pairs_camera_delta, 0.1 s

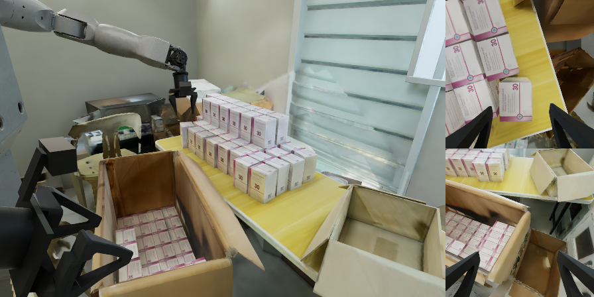R -145 111 336, 61 25 75, 69 30 -66, 89. L -154 -147 1099, 10 99 4, -95 11 -28, 63. Camera 457, 0 -91 -40

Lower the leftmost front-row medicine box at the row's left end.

R: position x=+0 y=+0 z=+0 grip=-1 | L: position x=+6 y=+11 z=+4 rotation rx=+0.2 ry=-0.2 rz=-0.5 grip=+1
